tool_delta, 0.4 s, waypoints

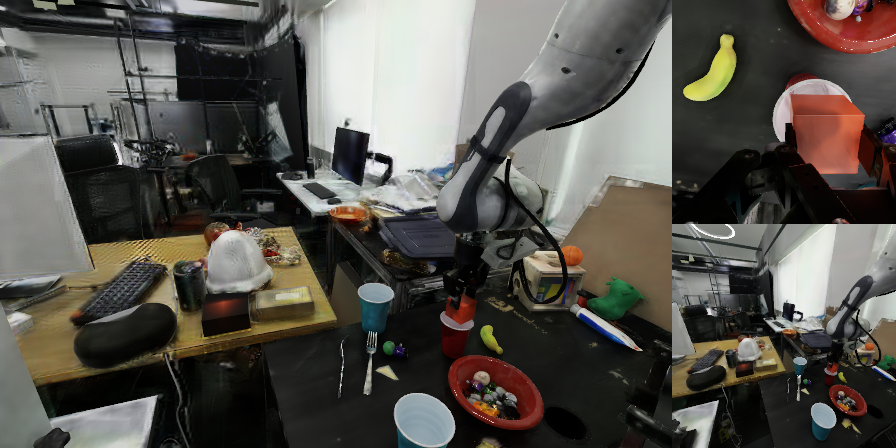R 301 437 655, 0 100 0, -85 0 -52, 47. Camera 592, 0 35 94, 100 -1 0

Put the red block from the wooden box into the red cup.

R496498503500500500489
